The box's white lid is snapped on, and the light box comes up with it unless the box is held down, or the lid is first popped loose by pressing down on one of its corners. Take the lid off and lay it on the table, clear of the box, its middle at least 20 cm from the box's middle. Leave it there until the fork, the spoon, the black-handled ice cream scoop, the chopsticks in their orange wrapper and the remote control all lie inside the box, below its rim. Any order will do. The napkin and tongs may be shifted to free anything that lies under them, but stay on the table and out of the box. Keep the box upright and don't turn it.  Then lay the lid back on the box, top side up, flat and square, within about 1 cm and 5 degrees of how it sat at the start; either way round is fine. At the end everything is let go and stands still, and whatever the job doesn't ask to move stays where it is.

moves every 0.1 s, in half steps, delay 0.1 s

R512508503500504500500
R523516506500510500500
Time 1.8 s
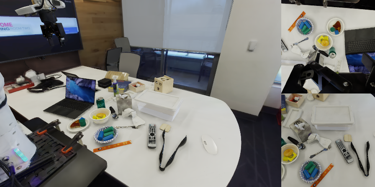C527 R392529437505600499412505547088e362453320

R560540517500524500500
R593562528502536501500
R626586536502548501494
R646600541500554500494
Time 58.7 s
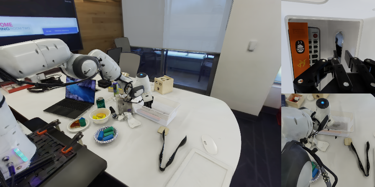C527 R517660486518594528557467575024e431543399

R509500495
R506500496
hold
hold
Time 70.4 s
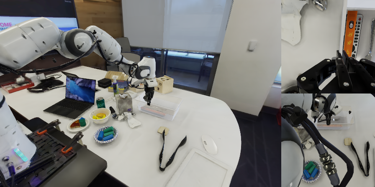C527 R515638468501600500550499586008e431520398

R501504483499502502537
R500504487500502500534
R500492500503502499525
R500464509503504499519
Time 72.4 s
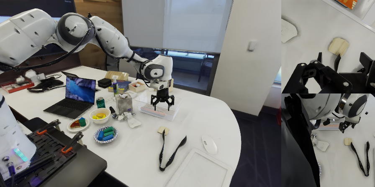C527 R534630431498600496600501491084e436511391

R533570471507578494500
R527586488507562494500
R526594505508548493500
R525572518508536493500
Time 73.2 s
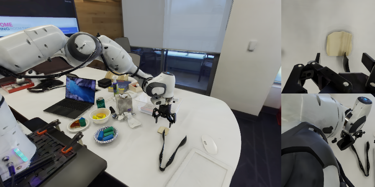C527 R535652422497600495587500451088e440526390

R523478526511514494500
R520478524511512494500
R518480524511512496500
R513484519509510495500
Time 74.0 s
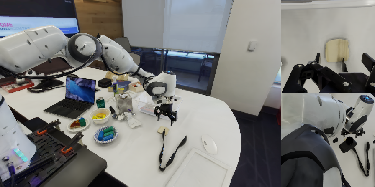C527 R539650426500600500584500446088e440527390

R496498498
R496498498
R496498498
R496498498
R496498498
R496498498
R496498498
R496498498
R495512496501498498500
R494526493503498497500
R493548490507498494500
R495566491512498492500
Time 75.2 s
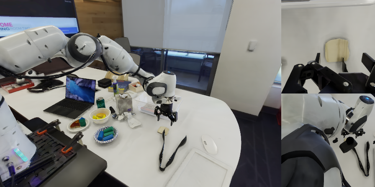C527 R538650425500600500584500445088e440527390

R498572490510496492500
R501574489507496494500
R503564493504496495500
R507554499504494495500
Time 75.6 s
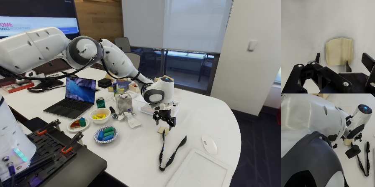C527 R537658423502600504583501444088e441529389

R509538504504494495500
R510526507504494495500
R514520509504494495460
R514516509504494495460
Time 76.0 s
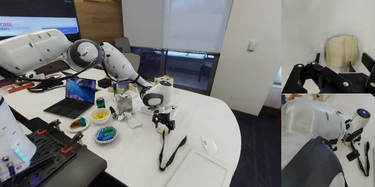C527 R536662422502600504583501444086e441531389

R514516509503494495460
R514516509503494495460
R512516508503494495460
R511518505502496496460
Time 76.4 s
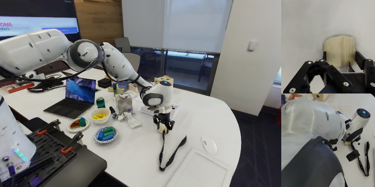C527 R536662423502600504583500445064e441531389

R507518503501498498460
R506518501501498498460
R503518499
R499518497
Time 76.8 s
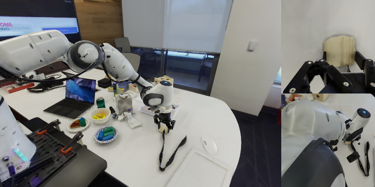C527 R538662424504600505584500446064e441532388

R497518497
R497518497
R497518497
R497518497
R495518496
R495518496
R502514505
R506512516
R513514528
R516514536
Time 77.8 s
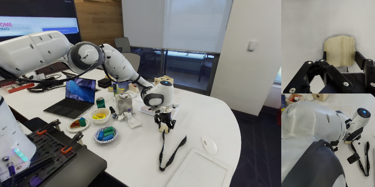C527 R539662425504600506585500447064e442533388

R516516536
R514516531497504503490
R509516518494504504490
R502516505492504503490
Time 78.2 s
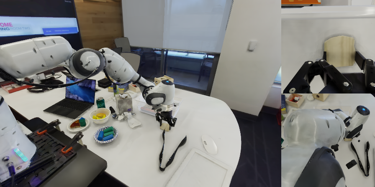C527 R542662431505599509585501448064e442539387

R497516497492504503519
R493516490490504502519
R490516489490504502519
R492510490490504502512
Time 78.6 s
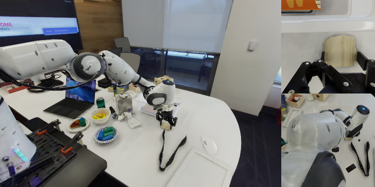C527 R542664432504599509585501447074e442542386

R499498493493504501500
R499496493495502502500
R499494493
R500494496
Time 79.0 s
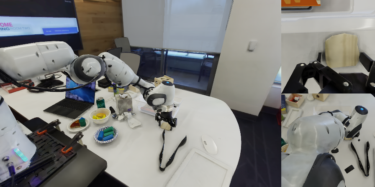C527 R542665431504600506584500446083e442544386

R501494498
R502494501
R501494503
R501496503
R499496502
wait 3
R497498501500500500460
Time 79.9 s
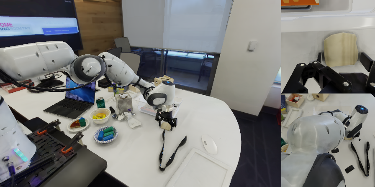C527 R542665431504600505584500446083e442544386

R497498501500500500460
R497498501500500500460
R496502500500500500460
R495506497499500502460
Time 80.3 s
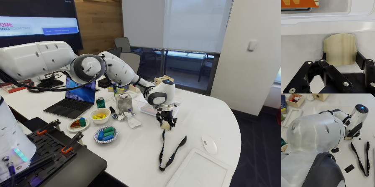C527 R542664431504600505584499446064e442544386

R495506497500502500460
R495506497500502500460
R495506497
R495506497
R495506497
R495506497
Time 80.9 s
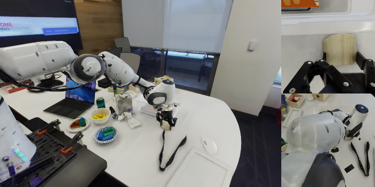C527 R542664431504600505584499446064e442543386

R496504498
R496504498
R496504498
R498506499
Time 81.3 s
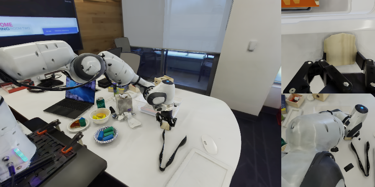C527 R542664431504600505584499446064e442543386

R497506492502502501490
R493506486502504501490
R491506482502506501490
R489506477500508500490
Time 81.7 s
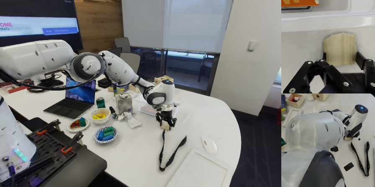C527 R541664431504600505583499445064e442542387

R491504481
R493504486
R496504489502502501520
R499504493502500501520
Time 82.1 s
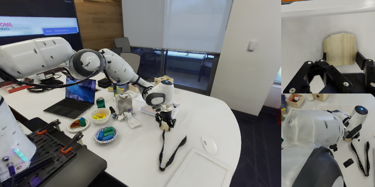C527 R540664429504600504582499443064e442539387

R500504496502500501520
R504502502503500499513
R507496508
R510492511
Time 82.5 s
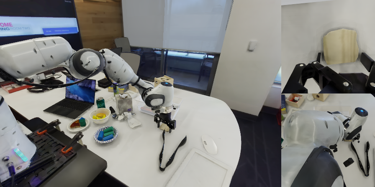C527 R539665427503600504581500441084e442539388

R510492511
R509492509
R508494506
R507494503
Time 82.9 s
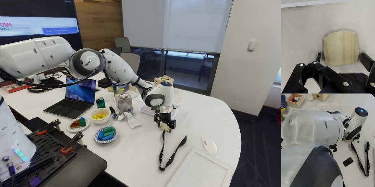C527 R539665428504600505581500442084e441539388

R507494503
R505496503
R504496500
hold
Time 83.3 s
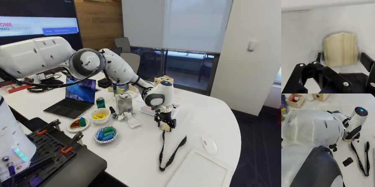C527 R540664428505600505582499442084e441539388

hold
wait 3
R498486499501498503500
R498470499
R496424500501494503500
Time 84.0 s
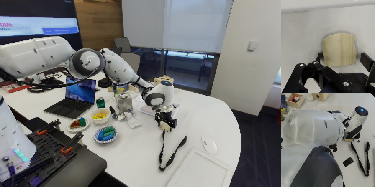C527 R541664428505600505582499443084e441538388

R490380502498490504500
R464344507497486505500
R435322512497482505500
R381346524493466506495
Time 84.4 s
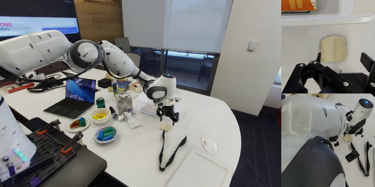C527 R544650430506600507585498447084e440529389

R333380533490450507495
R296426536489442506492
R280458537488438503495
R281476535488438501493
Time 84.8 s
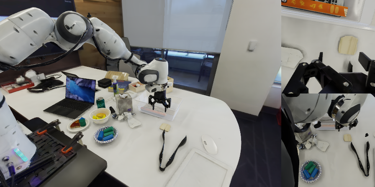C527 R527632440503600507594499467076e431508394

R284478534491438500500
R293474534491438500493
R299470535494438499495
R302466536495438497493
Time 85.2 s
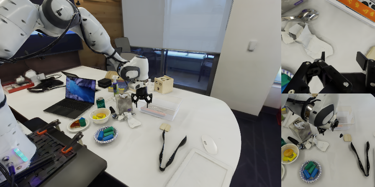C527 R498632449500600504600500497067e418495398

R304466537495438497500
R314468535495442497494
R325470531495444497500
R354472525495452496494
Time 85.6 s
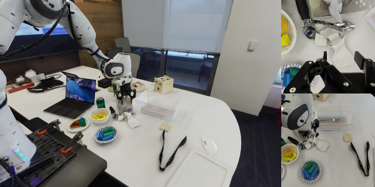C527 R471629459499600502597501525060e407486399

R378476516495458496500
R413478506497468497500
R439482498497476497500
R465486490499484497500
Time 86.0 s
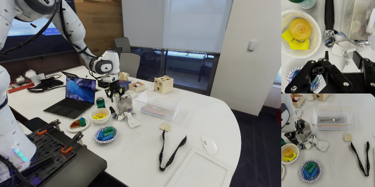C527 R454627464499600500590501543056e399482399

R480488486500490496500
R487490485500492496500
R489490486500494496500
R488490488499494497500
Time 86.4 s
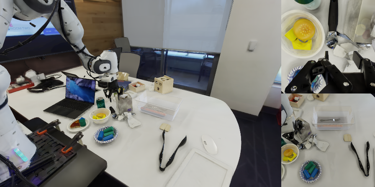C527 R452627464499600500589501546056e398481399

R488488488499494497500
R489490490
R490492493
R495494497
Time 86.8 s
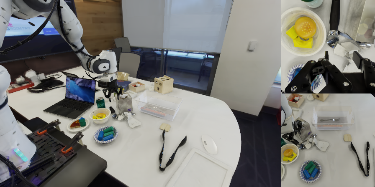C527 R451626463500600500588500548056e398480398

hold
hold
R502504501
R502504501
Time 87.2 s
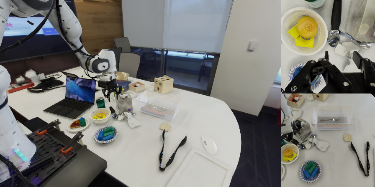C527 R450625462500600500587500549056e398479397

R502504501
R503504503
R503504503
R503504503
R503504503
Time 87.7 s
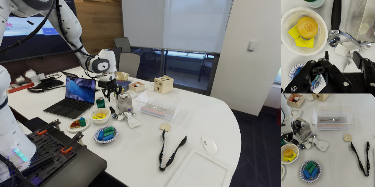C527 R450625462500600500588500548056e398479397

R503504503
R504516502502502505492
R504526502504502511492
R504554500510506522476
R506576501514508533482
